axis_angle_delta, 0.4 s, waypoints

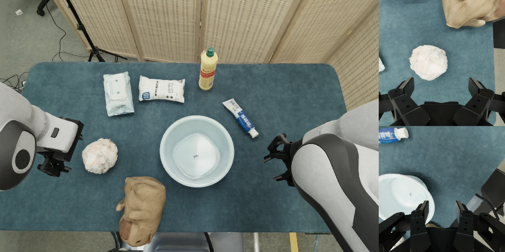R 374 -238 261, -6 26 -96, -87 -48 -8, 43. L 382 320 237, -2 -3 -100, -99 11 2, 85. Camera 243 -10 852, 37 1 -93, 6 -100 1

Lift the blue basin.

right position: 4.4 1.1 -4.3; rotation: 0.56 -0.27 0.78 30.8; gripper: 4.3
left position: 4.5 5.7 -6.8; rotation: -0.22 -0.05 -0.98 5.3
